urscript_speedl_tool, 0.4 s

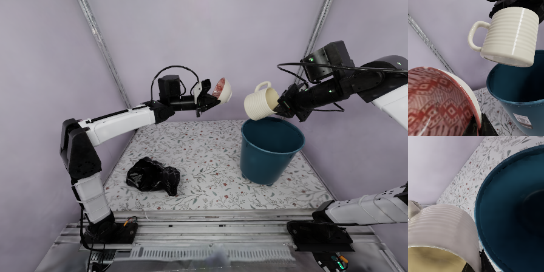R 244 260 436, -33 67 66, 65 67 -36, 6. L 42 255 516, 98 6 18, 13 47 -87, 5. Camera 650, -3 64 76, 100 4 0

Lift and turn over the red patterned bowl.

speedl(in_tool([0.000, 0.099, 0.013, -0.54, -0.04, -0.22]), a=5) # right
rq_move(255) # right
speedl(in_tool([-0.031, 0.149, -0.013, -0.45, -0.80, 0.74]), a=5) # left
rq_move(255) # left
